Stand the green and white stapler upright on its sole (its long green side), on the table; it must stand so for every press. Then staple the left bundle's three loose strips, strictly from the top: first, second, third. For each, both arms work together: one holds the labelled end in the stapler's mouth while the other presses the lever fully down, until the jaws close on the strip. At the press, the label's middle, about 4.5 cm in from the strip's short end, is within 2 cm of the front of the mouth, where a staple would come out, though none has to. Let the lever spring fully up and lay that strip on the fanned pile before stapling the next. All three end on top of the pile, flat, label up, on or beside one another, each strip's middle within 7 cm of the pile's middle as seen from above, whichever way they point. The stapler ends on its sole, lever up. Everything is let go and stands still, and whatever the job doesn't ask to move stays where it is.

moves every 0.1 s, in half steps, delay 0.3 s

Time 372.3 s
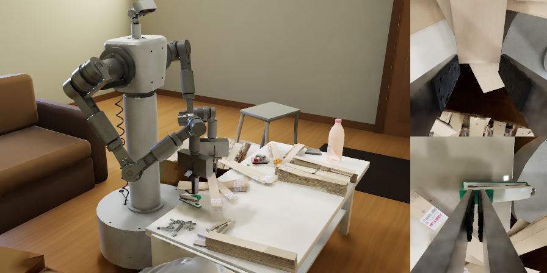C520 R489713647500600499423500564003e429673619 L506721717497600508401498490043e489670779

L482506528501486502500e467510514
L496502506
hold
hold
hold
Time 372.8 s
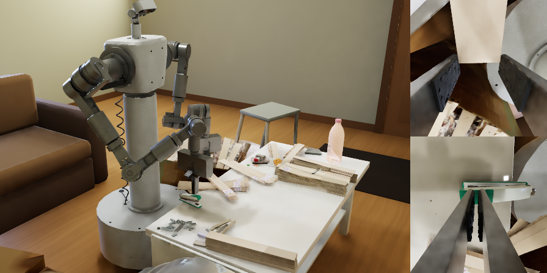C520 R489713647500600499423500564003e429673619 L497723732494600505409497460043e469678788

L500500500500500500514
L500500500500500500512
L500480500
L500460500e523494492
L500454500e528492490
L500454500
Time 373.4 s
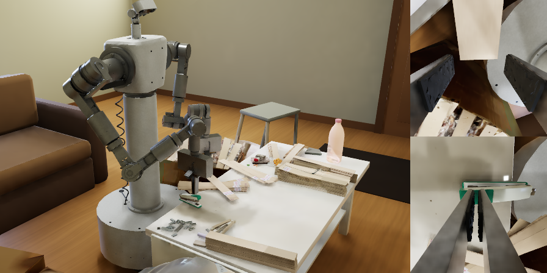C520 R489713647500600499423500564003e429673619 L497723733494600505409497459055e469678788

L500474500
L500494500
L500500500
hold
L516510513503500501500e513502512
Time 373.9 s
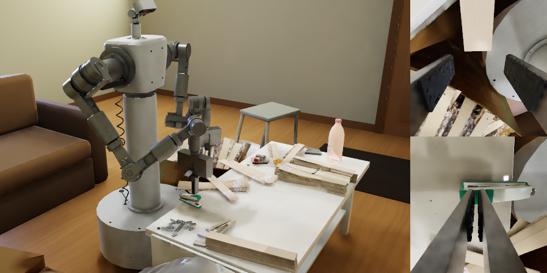C520 R489713647500600499423500564003e429673619 L497713732494600505409496459055e473677786

L555532552505496507500e544504544
L603546595504490511500e576502579
L638540622502484512500e597492603
L650520624497480510500e600482606
L636498604491480505500e584476591
L588490566492488503500e550480556
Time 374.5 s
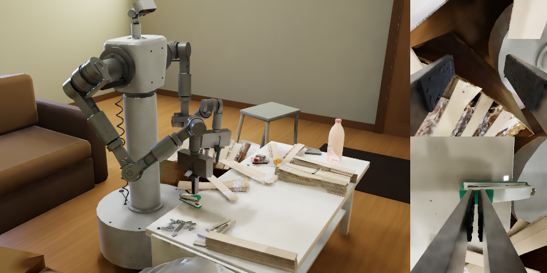C520 R489713647500600499423500564003e429673619 L512720747487599507411492455055e483677796

L536494529498494501500e521492522
L506500504
hold
hold
hold
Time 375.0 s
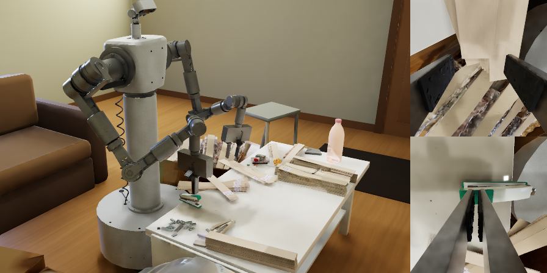C520 R489713647500600499423500564003e429673619 L536721765483599501417486446055e499673813

hold
L501512502497500503500
L501522504496500506500
L499516504
L500516500
L500522500
L501518502
L497506499500500500495
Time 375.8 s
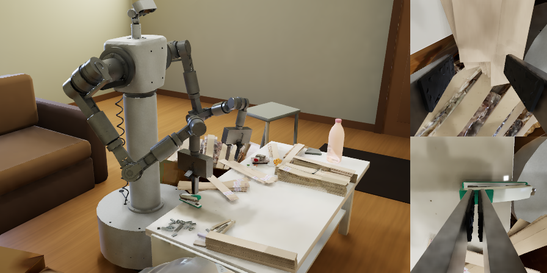C520 R489713647500600499423500564003e429673619 L536724765480598499418483446055e498673814

L495500498500500500495
L495500498500500500493
L495500498500500500493
L497502499500500500493
L500502500500500500493
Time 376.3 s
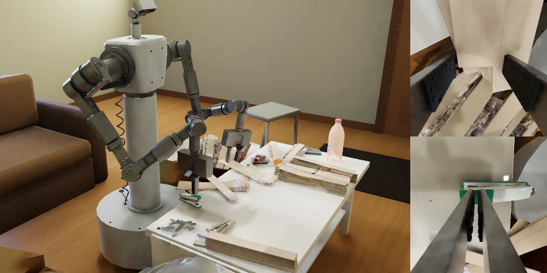C520 R489713647500600499423500564003e429673619 L536727765480598499418483446050e497673814

L500500500500500500493
L500500500500500500493
L500480500500500500495
L500460500500500500495
L500454500500500500506
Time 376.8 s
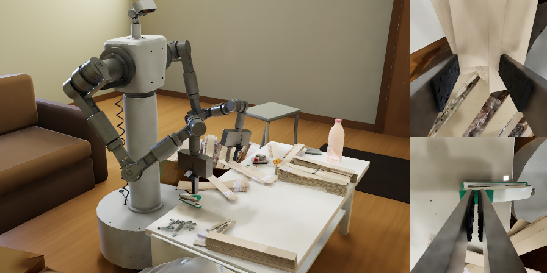C520 R489713647500600499423500564003e429673619 L535727765480598499418483446043e497673814

L499454498
L500474500
L500494500
hold
hold
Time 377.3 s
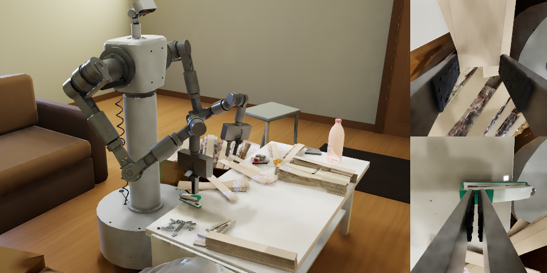C520 R489713647500600499423500564003e429673619 L535718765481598499418483446043e499672812

L497502491500504500500e501500496
L487506460500512500500e505496479
L473510425500522500500e511492460
L460510397500530500500e515488441
L449508382502536499500e518482427
L440508375503540497500e519476418
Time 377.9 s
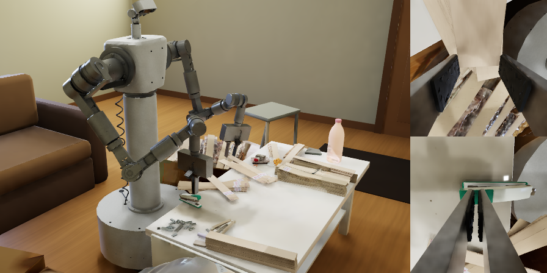C520 R489713647500600499423500564003e429673619 L532718759480598501414483451043e500672808

L439506380504542494500e517472417
L439504392505542492500e512468417
L445502407504536488500e509470426
L457502428504530488500e505472438
L470500447503524490500e503476450
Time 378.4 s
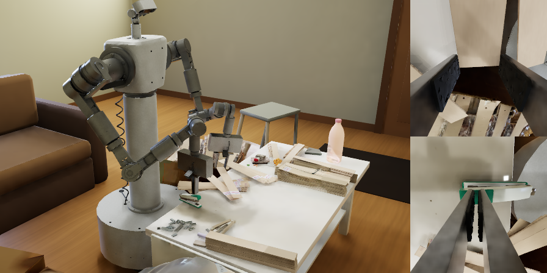C520 R489713647500600499423500564003e429673619 L518721728485598510402487484043e504666789

L483500470502514493500e502486471
L493500488501506497500e500494487
hold
hold
hold
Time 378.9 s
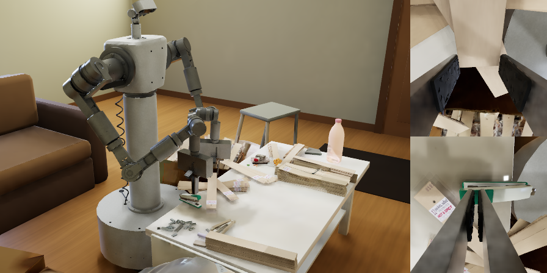C520 R489713647500600499423500564003e429673619 L509721714496599515400495505043e506660776

hold
L502502499501504502500
R500502500 L502504499501508504500
L499504498501510504500e478506487
L499504498501512502500e472510487
R500502500 L499504498501512502500
R500504500 L499504498501512502500
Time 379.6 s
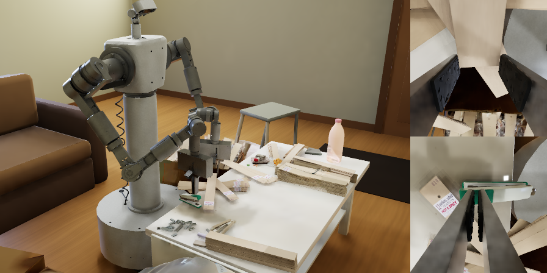C520 R489714647500600499423500564003e429673619 L510721713495599516401494509043e506660775

L497506499500512500500e482508496
R500502500 L499504498498512501500e477512496
R500502500 L499504498498508501500
hold
Re495504508
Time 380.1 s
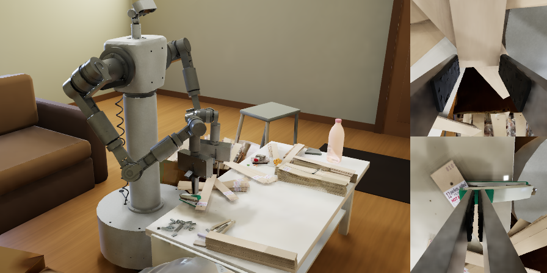C520 R489714647500600499423500564003e429673619 L509722713496599516402493521043e502661774

Re495504508
hold
hold
hold
R499508503
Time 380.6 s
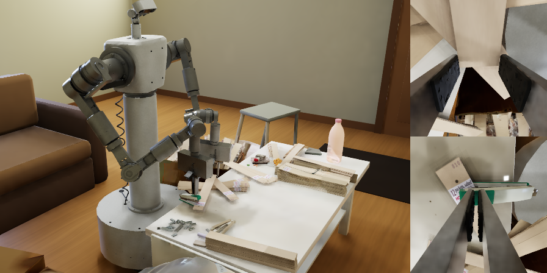C520 R489714647500600499423500564003e429673620 L509723713496599516403493522043e500662774

R499514504501502497500
R501514502
R500514500
R501516497
R503514497
R502508499
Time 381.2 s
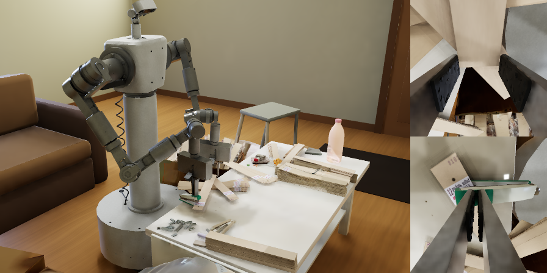C520 R489717648501600500424501565003e427674620 L509723713496599516403493523043e500662774

R502508499
R501510497
R501508497
R502506499
R502506499
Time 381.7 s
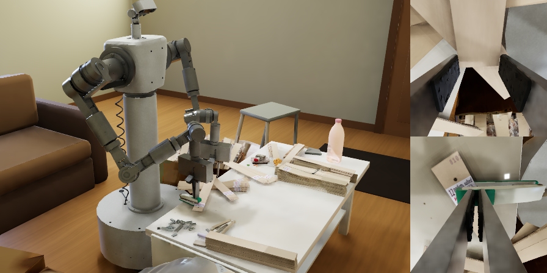C520 R490720648501600500424501565003e426674620 L509723713496599516403493523043e500662774

R502506499
R500506500
R500506500
R502506499
R500500500
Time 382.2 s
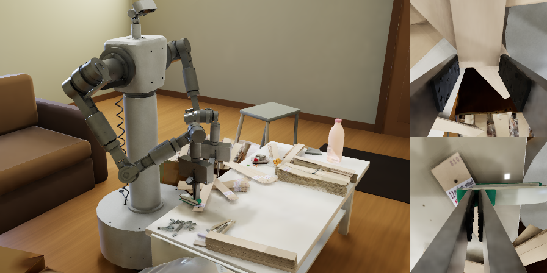C520 R490721647501600500424501565003e426674620 L509723713496599516403493522043e500662774

R500500500
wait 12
R495466504
R492432507
R495412504499500503540
R500402500498500501540
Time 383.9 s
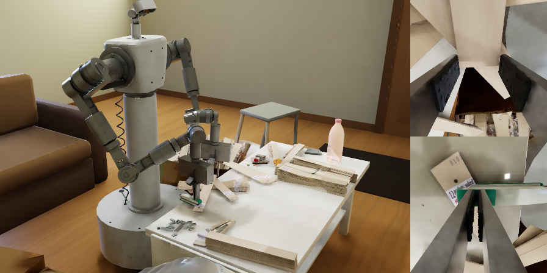C520 R490721647500600500424500565003e426674620 L509723713496599516403493523043e500662774

R504440501499500498538
R503486501502500499517
hold
hold
hold
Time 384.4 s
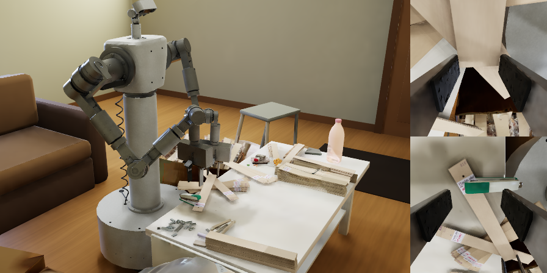C520 R489702648501600499424501565059e435670621 L509723713496599516403493523043e500662774

L500498500500488500500
L502494499500476500500
L502488499500472500500
L500484500498470501500
L500490500498484501500
hold
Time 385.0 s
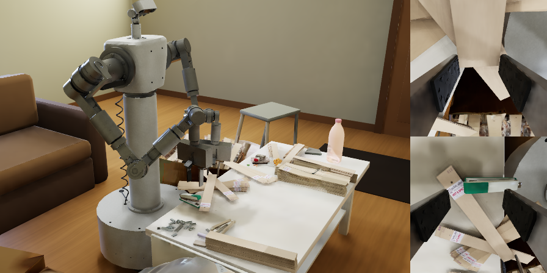C520 R489702648500600500424500565061e435670621 L510722712494599515401493511043e499663773

hold
hold
L491502505498496501500e486510507
L475506520493486498500e451534522
L460508542490470497500e411556541
L451510569489458500500e382562551
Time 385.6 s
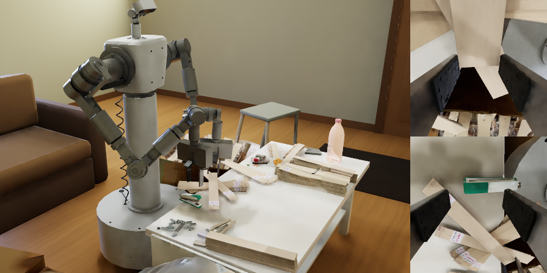C520 R489702648500600500424500565061e435670621 L509720712493599513400492500043e496664774

L451512592494452500500e372556557
L457510597498454501500e388538549
L468508569501470502500e424520532
L485504529503488501500e472506510
L496502506
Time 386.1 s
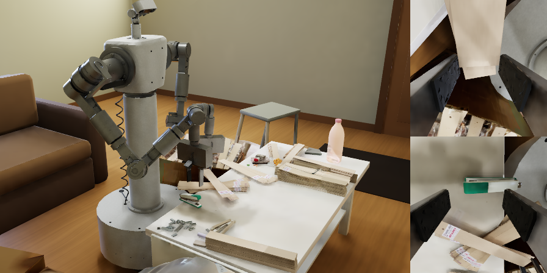C520 R489702648500600500424500565061e435670621 L499722728492600503406493468043e473676784

hold
hold
hold
L500500500500500500514
L500500500500500500511
L502468499e529496498
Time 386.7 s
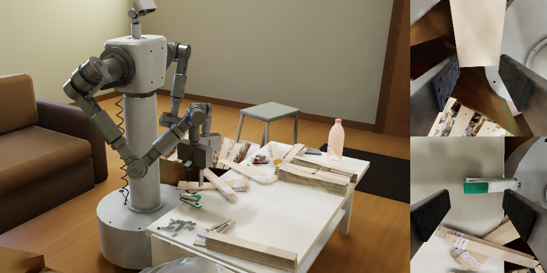C520 R489702648500600500424500565061e435670621 L496723735490599504409493459043e465679788

L500434500e541490485
L502424499
L502426499
L501458497
L501492497e513498500
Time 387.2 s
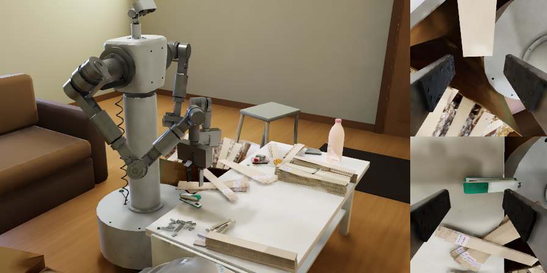C520 R489702648500600500424500565061e435670621 L496714736491599504409493458054e469678786

Le511500507
hold
hold
hold
hold
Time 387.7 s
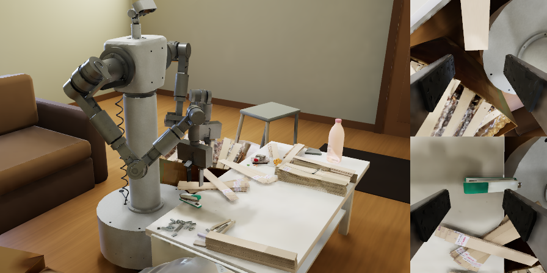C520 R489702648500600500424500565061e435670621 L496707735490599504409493459054e472676782

hold
hold
hold
hold
hold
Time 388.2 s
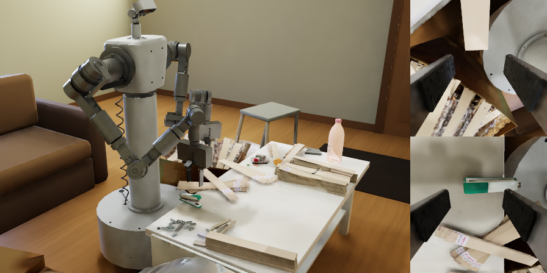C520 R489702648500600500424500565061e435670621 L496707735490599504409493459054e472676782

hold
hold
hold
hold
hold
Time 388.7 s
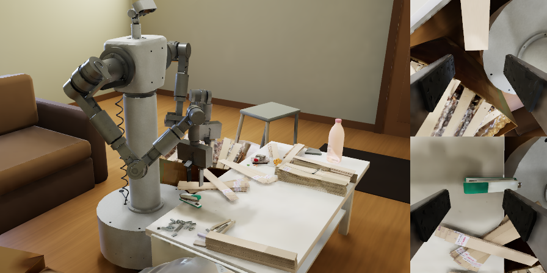C520 R489702648500600500424500565061e435670621 L496707735490599504409493459054e472676782

done
